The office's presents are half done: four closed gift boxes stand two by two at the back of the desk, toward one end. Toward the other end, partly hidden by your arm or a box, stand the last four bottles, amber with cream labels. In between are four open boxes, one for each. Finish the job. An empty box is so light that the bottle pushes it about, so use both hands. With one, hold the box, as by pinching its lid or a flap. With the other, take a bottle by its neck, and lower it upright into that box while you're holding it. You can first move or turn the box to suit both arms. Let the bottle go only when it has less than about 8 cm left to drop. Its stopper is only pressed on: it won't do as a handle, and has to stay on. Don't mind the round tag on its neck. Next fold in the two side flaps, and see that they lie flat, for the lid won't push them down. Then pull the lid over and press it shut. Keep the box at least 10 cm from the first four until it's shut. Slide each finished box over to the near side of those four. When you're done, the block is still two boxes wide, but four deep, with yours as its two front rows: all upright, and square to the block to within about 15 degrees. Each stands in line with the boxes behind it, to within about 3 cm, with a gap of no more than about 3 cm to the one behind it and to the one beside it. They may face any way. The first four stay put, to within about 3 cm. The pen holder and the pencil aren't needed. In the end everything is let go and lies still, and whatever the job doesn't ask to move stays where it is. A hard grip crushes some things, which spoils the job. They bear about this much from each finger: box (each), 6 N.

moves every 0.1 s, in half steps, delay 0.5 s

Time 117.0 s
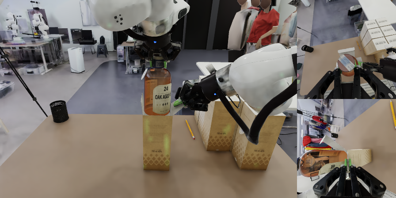C526 R524579402430561538564576496003e637513292 L508545407509576564599500487034e400505301

L500596500
L504592499
L502572502
L500556502
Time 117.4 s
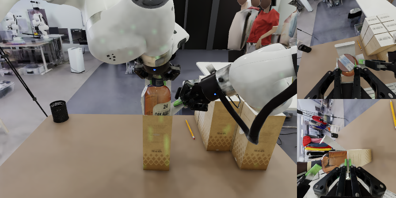C526 R524579402430561538564576496003e637513292 L508560403510572569599500486034e398505299

L502530502500500498522
L500518502500500498522
L498506502500500500522
L498506498500498502516
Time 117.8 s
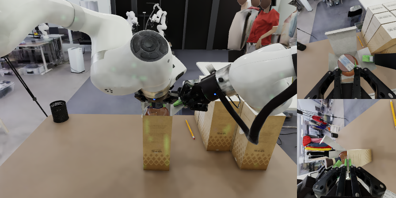C526 R524579402430561538564576497003e637513292 L508580403509571570599501486034e401505301

R502504500 L500508498500498500508
R502504502 L500506498
R502504502 L500506500
R502504502 L498508498
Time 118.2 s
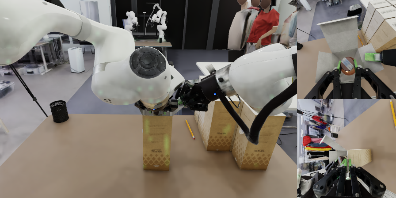C526 R524579402430561538564577497003e637513292 L508586403510571570599500486044e403505302

R502504502 L500506500
R502504502
R502504502
R502504502
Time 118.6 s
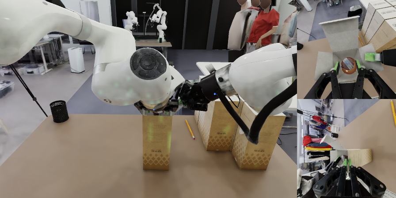C526 R524579402430560538564577497003e637513292 L508586403510570571599500486057e403505302

R502504502
R502504502
R502504502 L499482494
R502504502 L500462486
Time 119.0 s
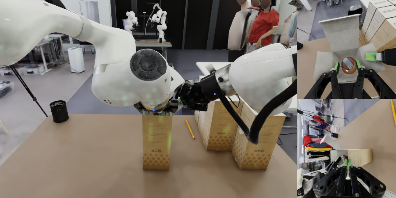C526 R524579402430560538564577497003e637513292 L508587403510570570599500486057e403505302

R502504502500500500514 L490426475500504502500
R502504502500500500508 L483406468500508502500
R502502502502500500523 L452414481498522500500
R497488505502500502514 L428438493498536502500
R494476499500500500516 L402484509498548498481
R489466498500500500507 L397510512500554498481
R479462497 L409552514500556498470
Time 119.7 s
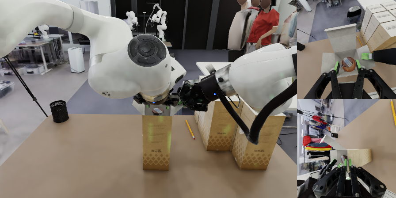C526 R524580402430561537564576496009e637513292 L508576400511570570599500484057e398505298

R469468499 L426568516500556498479
R458486503 L463584510498552498472
R454502503 L483586511498548498481
R470520505500500500492 L523554502500532498480
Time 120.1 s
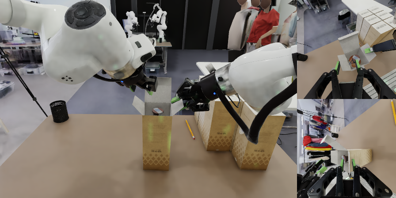C526 R523577402430560538564577497029e636512291 L492565400530570565591501458049e380506290

R486522504500500502492 L545522501500516498488
R501524504500500502478 L548480496500504502491e530488511
R502526502502500502484 L535462501
R498524500502500500481 L532448497
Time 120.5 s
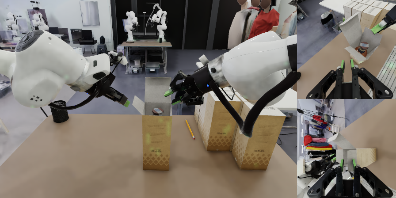C526 R516572401430561537565576497030e632511291 L479580404552570549568501427016e364511297

R496522501500500500491 L540454496
R496512501500500500495 L560482493
R500506502502500498500 L566506496
R511496502497498480500 L554528497
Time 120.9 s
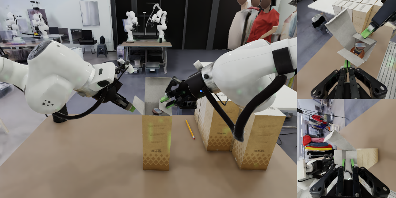C526 R514578402430561537564576497014e630510296 L486583404558570543560500420000e365511306

R519486503492498465500 L538532498
R530472507488498449500 L514530500
R533460507487496445500 L506522497
R554462520487498456500 L502510498
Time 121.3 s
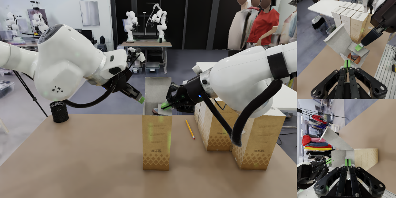C526 R513581402430561537564576497000e628510297 L496576403557570543560500420000e370509307

R562464533487498472500 L499508496
R563476551489494498500 L495500495
R556478562492494513500 L491492493
R529484580495494535500 L474466488
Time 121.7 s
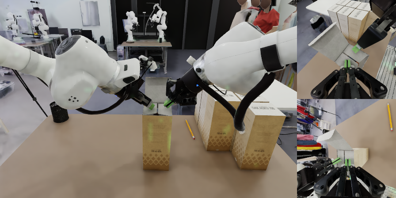C526 R517578402448579532582556496000e618506289 L503582403557570543560500420000e379507309

R504486590497494547500 L457442485
R491486597500494551500e434500559 L431444489
R492486592502494548500e404502558 L416458493
R490486562501496534500 L431478497
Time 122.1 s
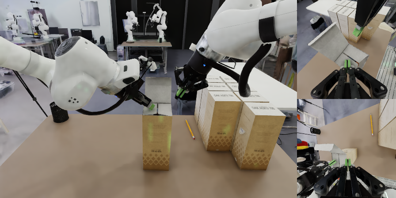C526 R529571410458588523589544494000e612504291 L503581403557570543560500420000e378507309

R496492541501498520500 L449486496e457518472
R498494512499498506500 L481498497e490504485
R503496504 L495500497
L503500495
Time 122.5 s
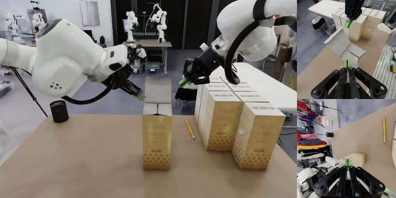C526 R531568428432570520571570495000e606505300 L492571401557570543560500420000e366510305

hold
hold
R488500502 L491500507
R472500502 L482498517498496500500
